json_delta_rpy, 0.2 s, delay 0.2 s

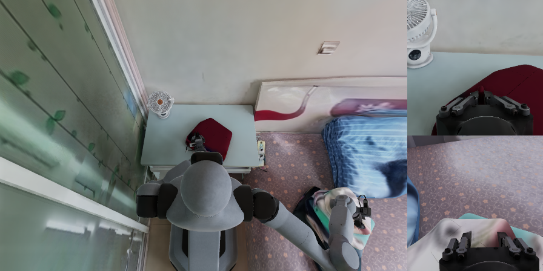R -7 -900 247, -21 -71 -67, -96 28 0, 44. L 562 68 250, 88 16 -45, 17 -98 0, 10. Camera -171 6 1540, 48 1 -88, 2 -100 0

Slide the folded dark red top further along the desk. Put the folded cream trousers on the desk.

{"right": {"position": {"x": -0.5, "y": 0.4, "z": 0.2}, "rotation": {"roll": 0.3, "pitch": 0.1, "yaw": 0.1}, "grip": 0.00}, "left": {"position": {"x": -8.7, "y": 26.2, "z": 0.4}, "rotation": {"roll": -0.2, "pitch": 0.1, "yaw": 3.8}, "grip": 0.00}}
